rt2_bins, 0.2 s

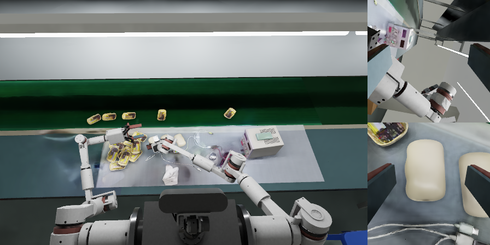R 597 177 58, 57 23 -79, 38 -92 1, 68. L 571 234 253, 23 -97 0, 26 6 96, 73. Camera -82 35 1338, 54 -3 -84, -3 -100 2

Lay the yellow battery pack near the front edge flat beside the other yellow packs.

0 115 108 156 128 134 115 1 128 128 128 128 128 128 16
